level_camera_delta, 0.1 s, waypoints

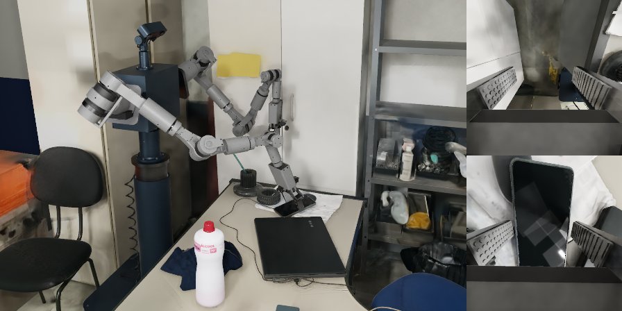R 247 849 1748, 38 92 10, 45 -8 -89, 81. L 195 727 2183, -1 100 2, -35 2 -94, 81. Camera 877, 0 34 94, 100 0 0

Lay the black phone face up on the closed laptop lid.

R502505496500500500499 L502498501500500500500
